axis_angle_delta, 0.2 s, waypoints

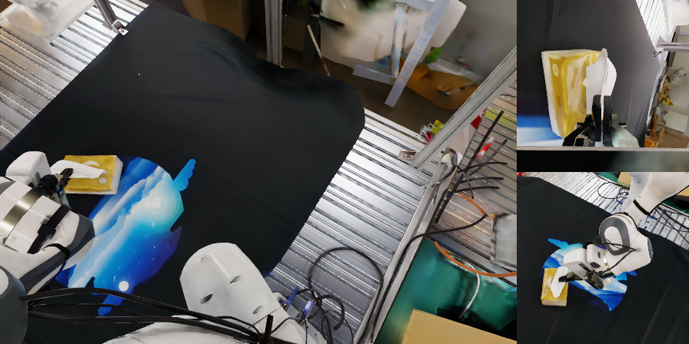R 40 560 101, 67 43 -60, 50 33 80, 0. Camera 12 -28 859, 33 25 -91, 55 -83 -3

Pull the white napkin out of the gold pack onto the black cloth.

position: 0.0 0.0 10.5; rotation: -0.12 0.88 -0.46 1.4; gripper: 0.0
